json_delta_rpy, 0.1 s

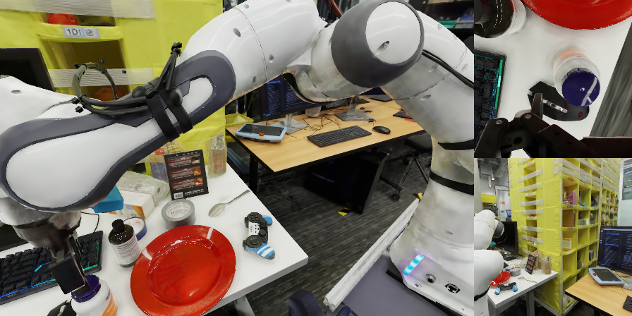R 647 -395 147, -1 1 -100, 1 100 1, 88. Camera 579 -16 533, -55 -68 -49, -78 63 0

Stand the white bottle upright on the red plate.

{"arm": {"position": {"x": 1.0, "y": -0.1, "z": -15.7}}}
